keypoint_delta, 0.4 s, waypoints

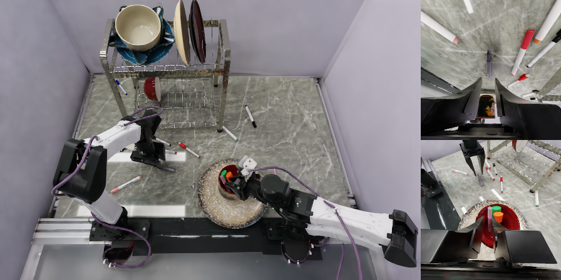R 80 821 323, -78 29 56, 58 0 81, 21. L -181 903 428, 0 100 0, 24 0 97, 34. Camera 956, 2 86 51, 100 -2 0

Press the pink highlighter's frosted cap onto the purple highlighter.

R544425529536555516562554518 L500500500501500504499500496
